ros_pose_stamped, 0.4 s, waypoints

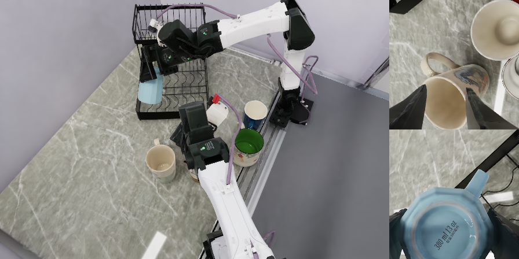R 447 -56 225, 82 18 -54, -13 -86 -49, 74. L 232 95 220, 44 -56 -70, -87 -6 -49, 39. Camera 32 390 862, 25 -44 -86, -88 -47 -1
right_pose: {position: {x: 0.4473, y: -0.0565, z: 0.2255}, orientation: {x: -0.859, y: 0.177, z: -0.440, w: 0.195}}
right_gripper: {position: 0.0741}
left_pose: {position: {x: 0.2320, y: 0.0952, z: 0.2200}, orientation: {x: 0.620, y: -0.684, z: 0.383, w: 0.026}}
left_gripper: {position: 0.0391}

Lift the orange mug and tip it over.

right_pose: {position: {x: 0.5090, y: -0.1322, z: 0.1989}, orientation: {x: -0.854, y: 0.176, z: -0.474, w: -0.118}}
right_gripper: {position: 0.0336}
left_pose: {position: {x: 0.1817, y: 0.0526, z: 0.1645}, orientation: {x: 0.765, y: -0.632, z: 0.102, w: 0.073}}
left_gripper: {position: 0.0402}
